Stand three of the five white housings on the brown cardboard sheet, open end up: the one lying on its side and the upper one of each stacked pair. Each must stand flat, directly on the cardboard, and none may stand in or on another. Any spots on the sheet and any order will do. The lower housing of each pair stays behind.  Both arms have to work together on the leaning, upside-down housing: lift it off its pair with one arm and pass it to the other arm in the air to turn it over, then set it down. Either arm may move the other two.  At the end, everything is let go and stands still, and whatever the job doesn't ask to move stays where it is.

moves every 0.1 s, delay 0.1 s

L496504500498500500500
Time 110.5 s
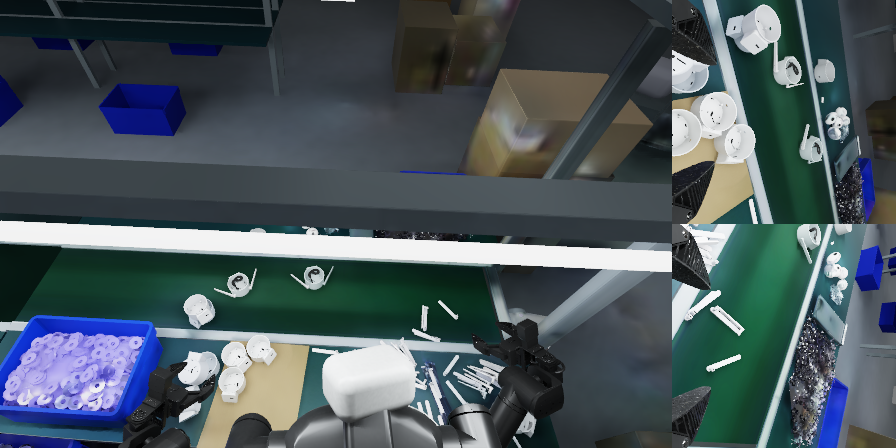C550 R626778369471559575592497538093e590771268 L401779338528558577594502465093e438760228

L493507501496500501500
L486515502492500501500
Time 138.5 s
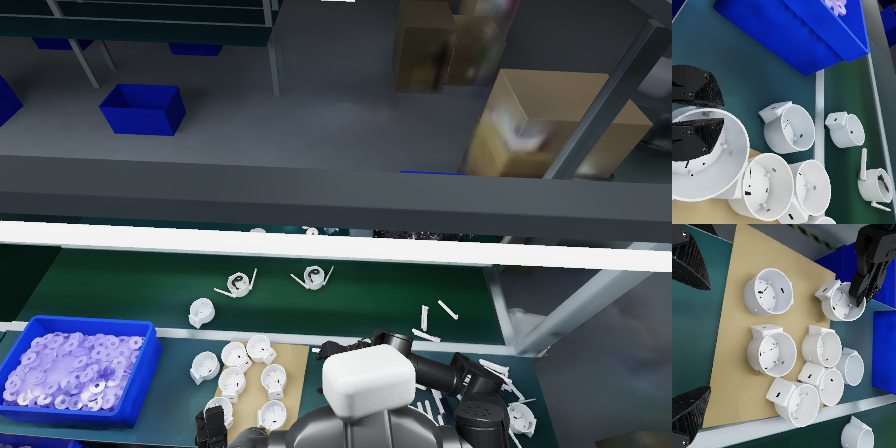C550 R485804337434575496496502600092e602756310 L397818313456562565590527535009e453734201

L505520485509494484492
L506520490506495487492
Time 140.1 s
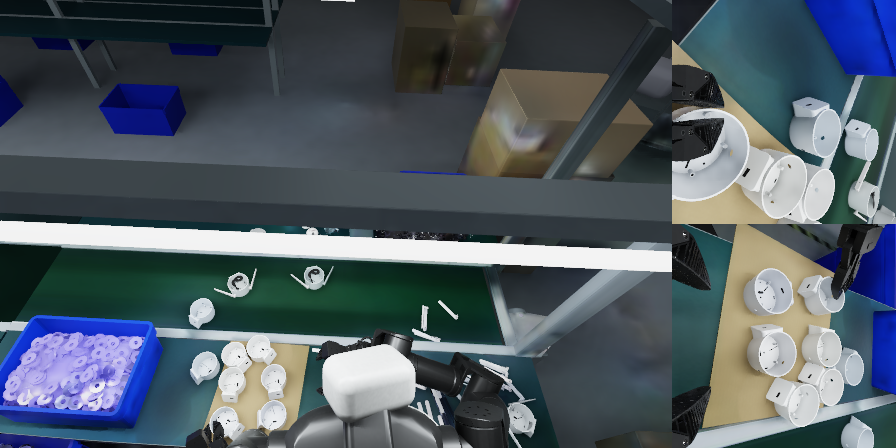C550 R485804337434575496496502600092e602756310 L400830307467565569587493548009e443731201

L502505500497501496492
L502505499498501497492
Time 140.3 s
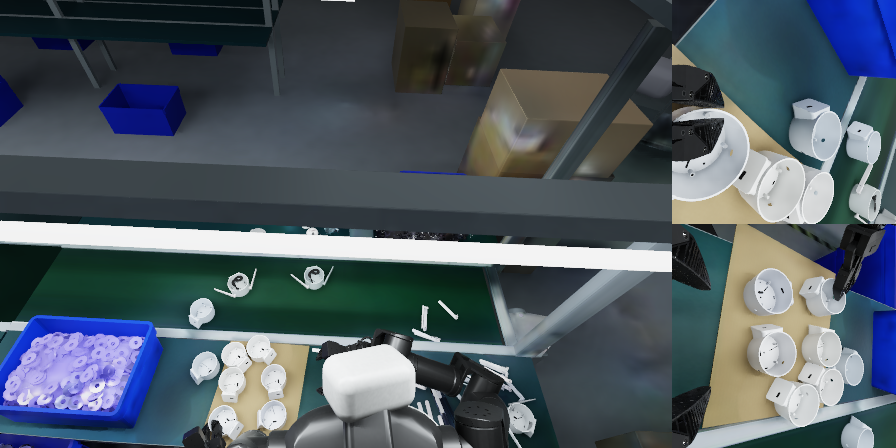C550 R485804337434575496496502600092e602756310 L400831307470567567587492548009e439730202

L501504499e483495504
L500504500e480494504
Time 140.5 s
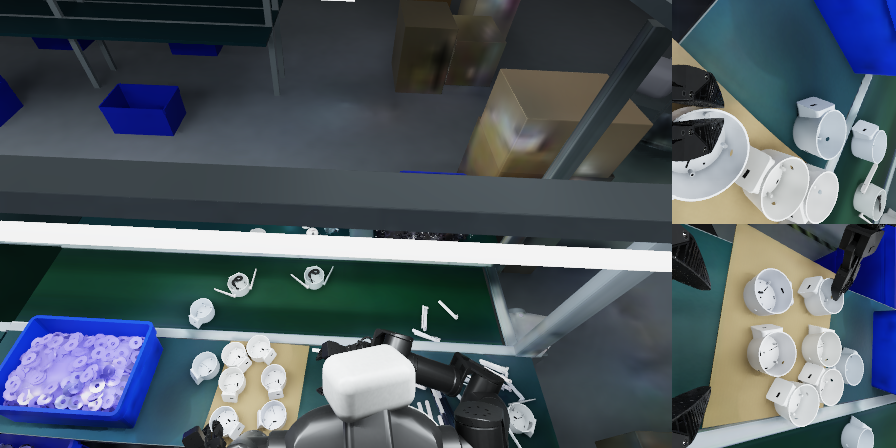C550 R485804337434575496496502600092e602756310 L399831308470567568587491548009e436729202

L502506498
L502506498
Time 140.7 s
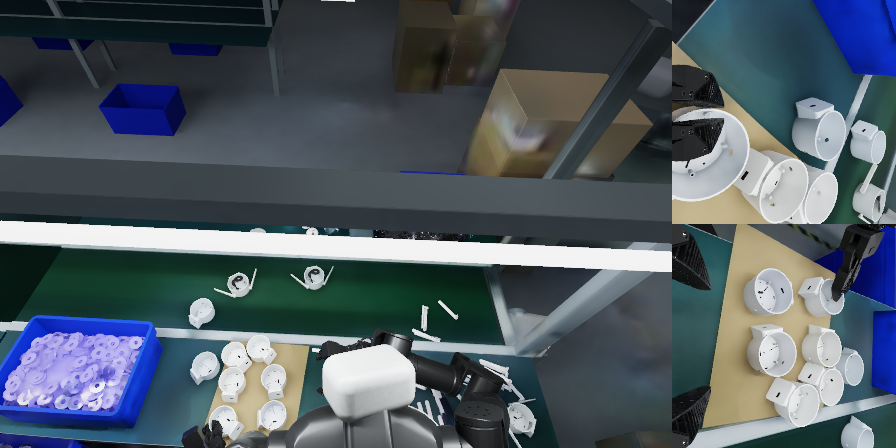C550 R485804337434575496496502600092e602756310 L400832307470568567588491547009e433728203

L501505499
L500500500
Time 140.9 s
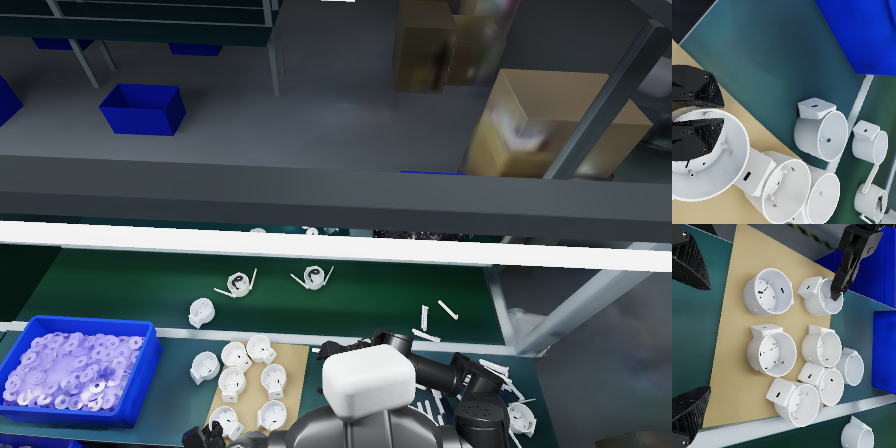C550 R485804337434575496496502600092e602756310 L400833307470568567588491547009e433728203

hold
hold
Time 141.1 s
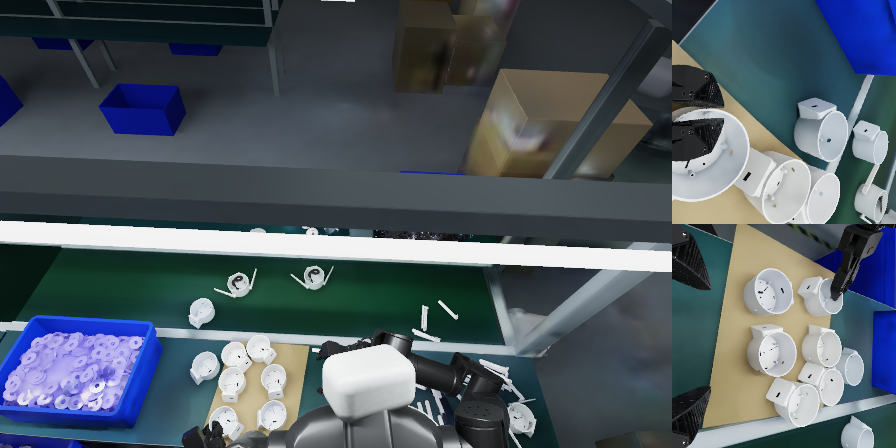C550 R485804337434575496496502600092e602756310 L400833307470568567588491547009e433728203

hold
hold
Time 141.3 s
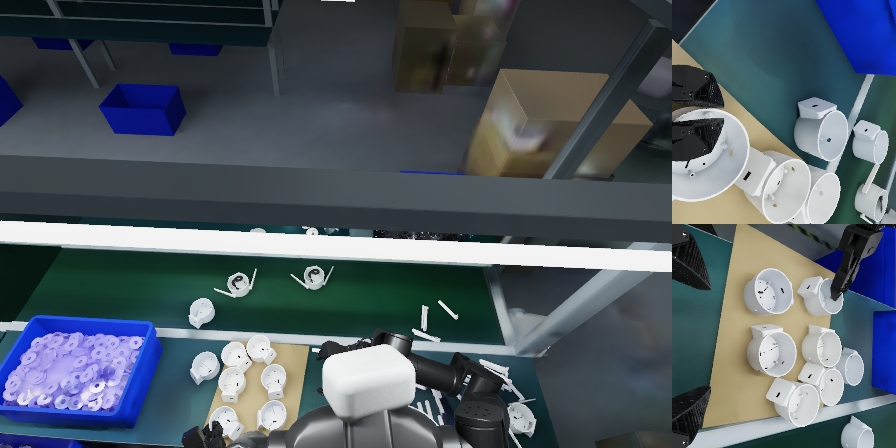C550 R485804337434575496496502600092e602756310 L400833307471568567588491547009e433728203

L500500500500500500524
L500499499500500501524
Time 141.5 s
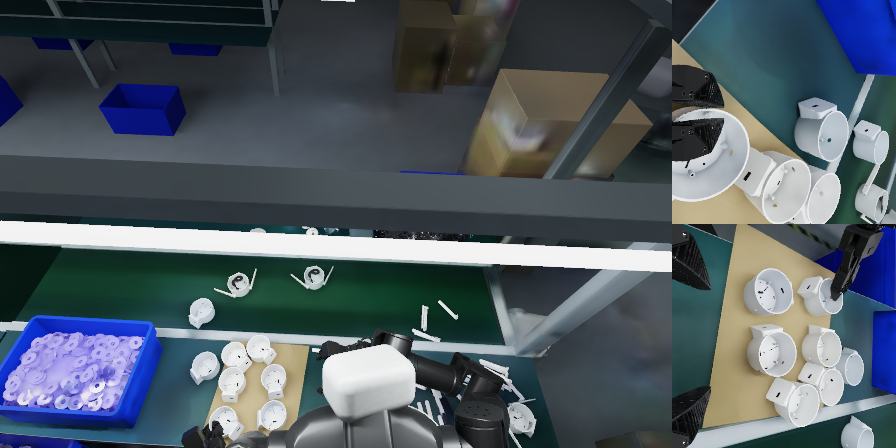C550 R485804337434575496496502600092e602756310 L400833307471568567588491547011e433728203

L501494497500500501519
L503490494500500500508e491485498
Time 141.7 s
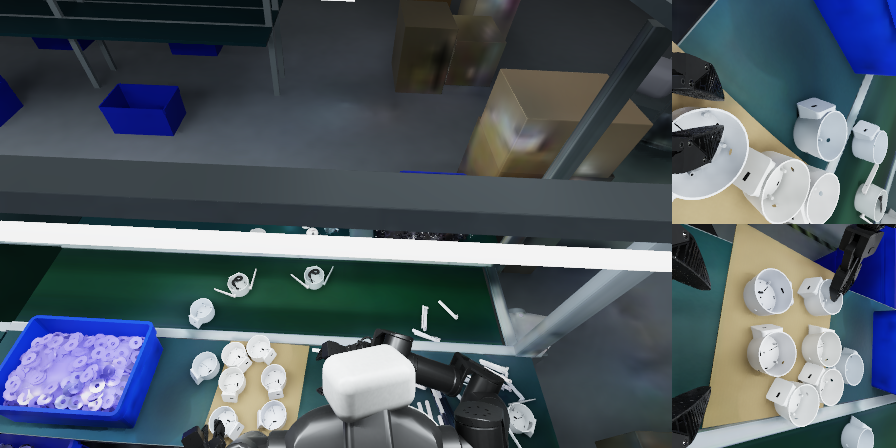C550 R485804337434575496496502600092e602756310 L400832307470568567588492547027e433727202

L503481490e490475495
L506476488
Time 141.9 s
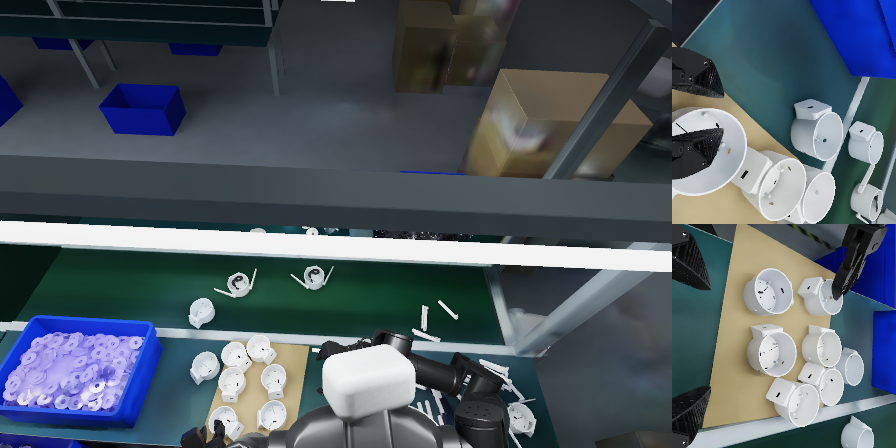C550 R485804337434575496496502600092e602756310 L401828305470568567588491547031e431722201

L506464486500500500540
L505456486500500500540
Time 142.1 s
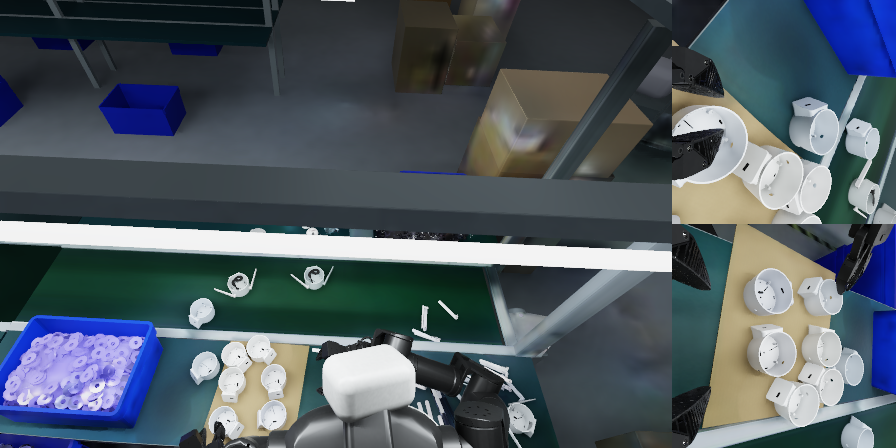C550 R485804337434575496496502600092e602756310 L402821303471568568588491547041e431715199

L503456487500500500540
L502459490500500501533e497453497
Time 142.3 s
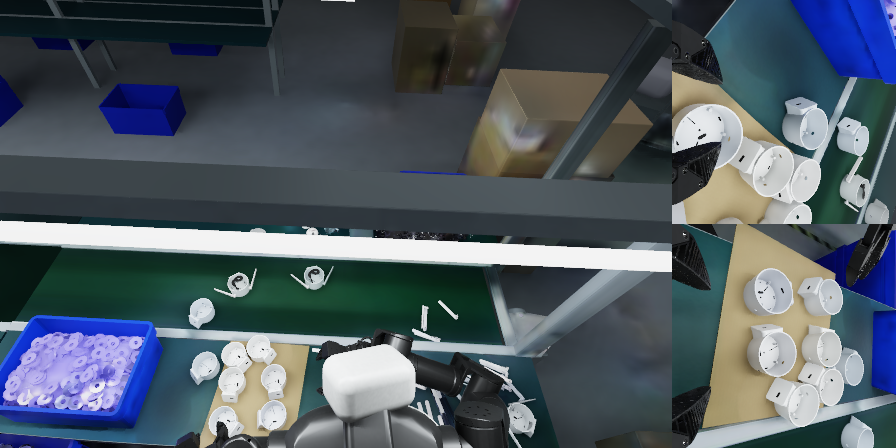C550 R485804337434575496496502600092e602756310 L403812301471568568588490547070e432706197

L501471493500500501522e493463501
L502481496499500500512
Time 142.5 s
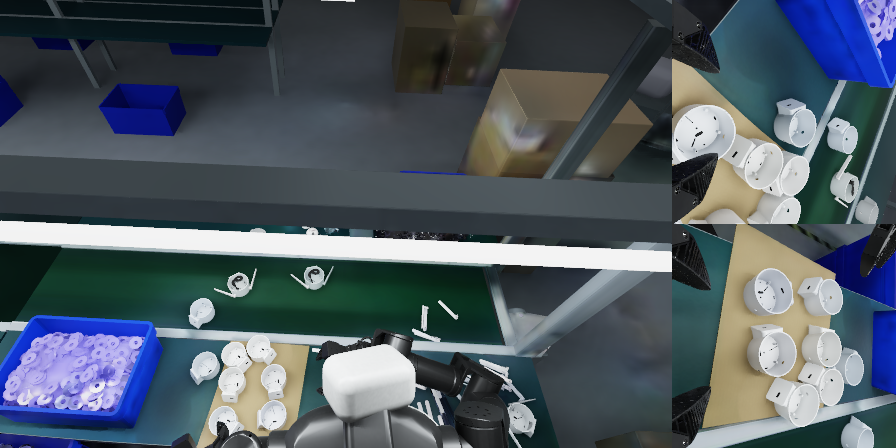C550 R485804337434575496496502600092e602756310 L403805299470567568588491547088e431698197

L501491498
L500496500
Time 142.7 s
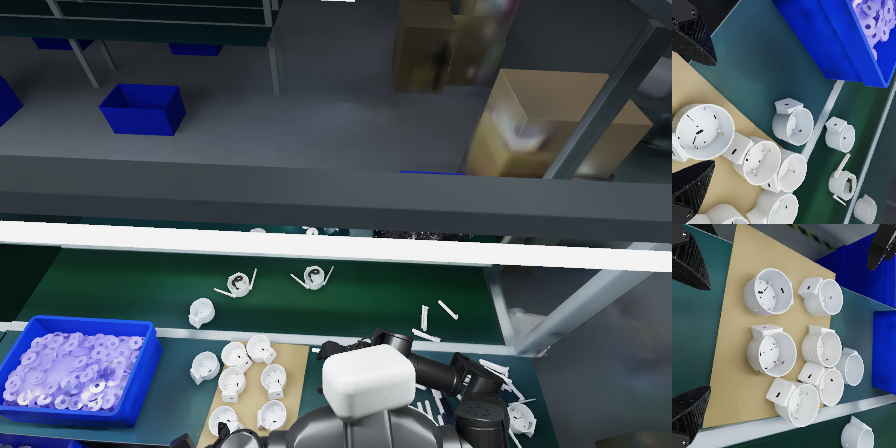C550 R485804337434575496496502600092e602756310 L404803299471568567588491547092e431695197

hold
hold
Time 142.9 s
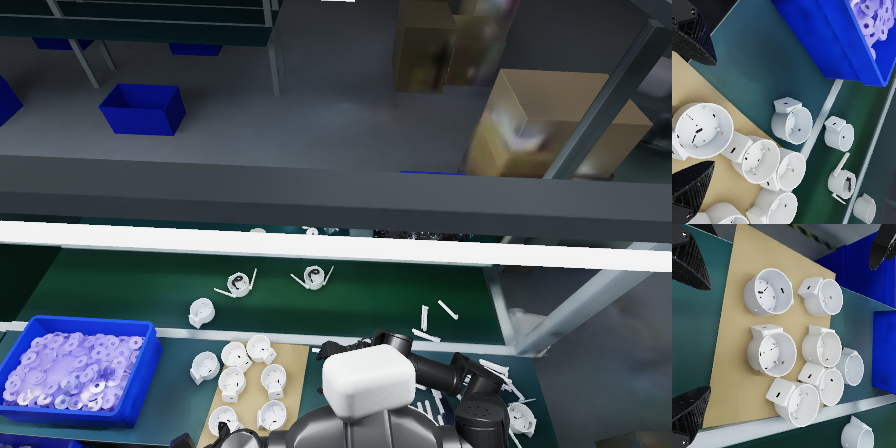C550 R485804337434575496496502600092e602756310 L404803299471568567588491547092e431695197

hold
hold
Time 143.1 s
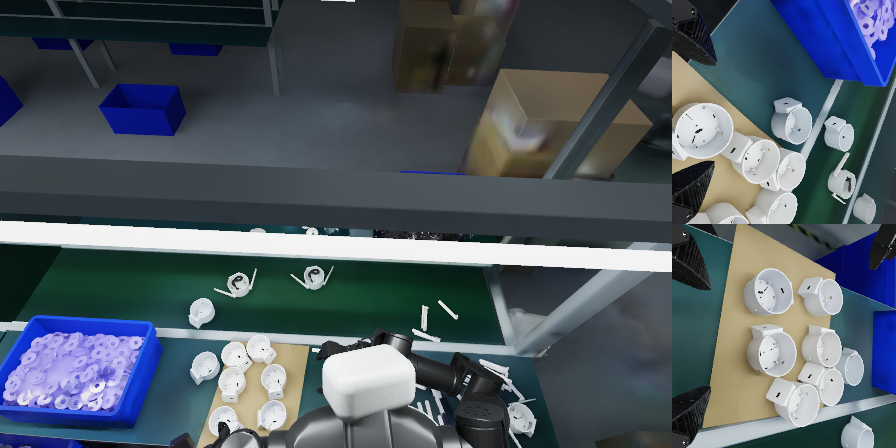C550 R485804337434575496496502600092e602756310 L404803299470568567588491547092e431695197

hold
hold
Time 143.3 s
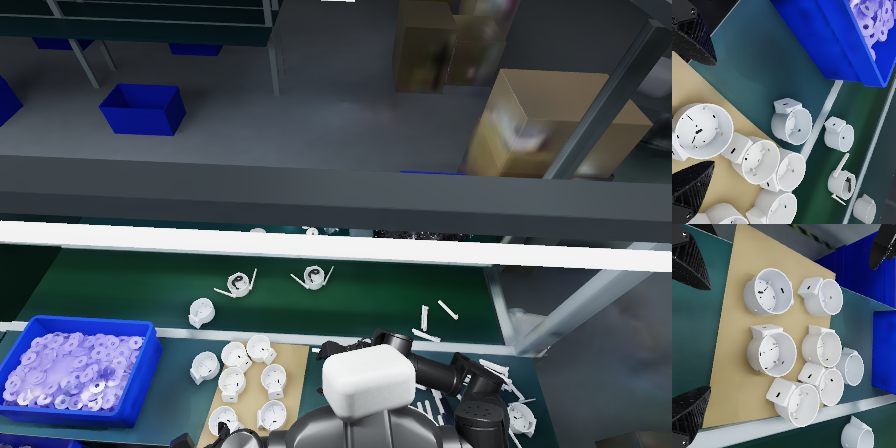C550 R485804337434575496496502600092e602756310 L404803299470568567587491548092e431695197

hold
hold
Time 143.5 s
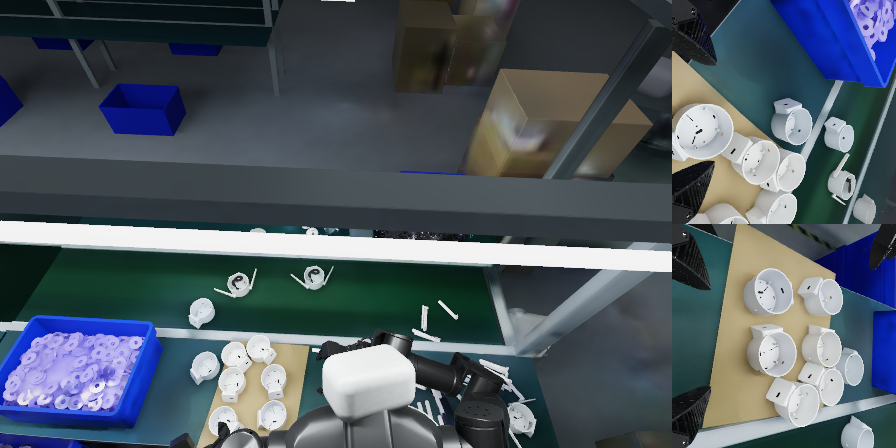C550 R485804337434575496496502600092e602756310 L404803299470568567587491548092e431695197

hold
hold
